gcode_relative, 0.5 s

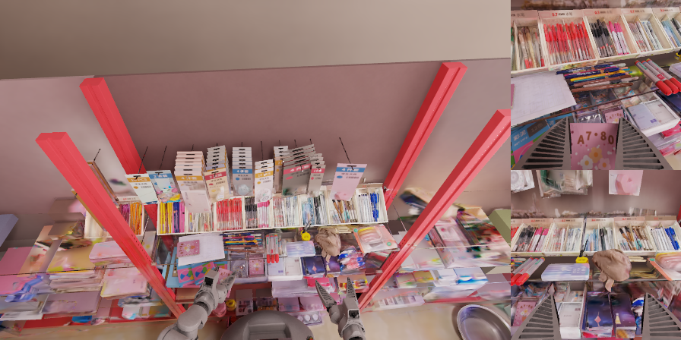R 358 -255 326, 94 1 -35, 2 -100 0, 118. L 441 176 288, 77 -27 -58, -32 -95 1, 69. Camera -50 49 1421, 69 -2 -72, -5 -100 -2

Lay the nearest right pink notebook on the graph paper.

T2 G91 G1 X53.3 Y25.3 Z9.5 A1.4 B5.9 C3.6 S57.9
